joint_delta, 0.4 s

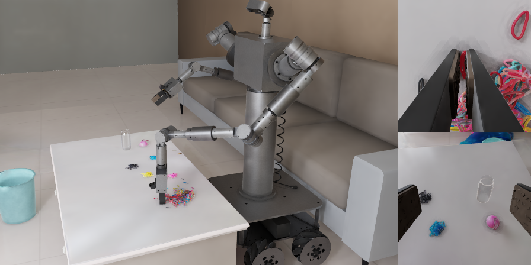R joints 61 -106 -68 -134 32 54 -9, 377 -437 292, 80 1 -60, -2 -100 -4, 78. L joints 40 105 -54 -48 -34 78 -32, 513 168 12, 1 1 -100, -29 -96 -1, 4. Camera 895 1678 897, -32 -88 -34, -94 34 0

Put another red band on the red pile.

L501495498481500515495496
